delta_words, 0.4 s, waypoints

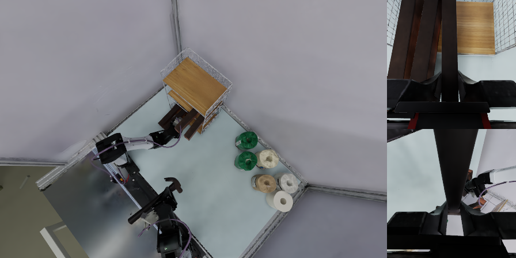R -125 883 -97, -36 74 56, -41 -67 62, 29. L -86 1083 284, 51 54 66, 79 1 -62, 34. Camera 1124, 0 97 24, 100 0 0

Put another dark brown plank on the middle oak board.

R right 0 tipaway 0 close 29 L left 17 up 25 near 20 tipaway 0 close 34
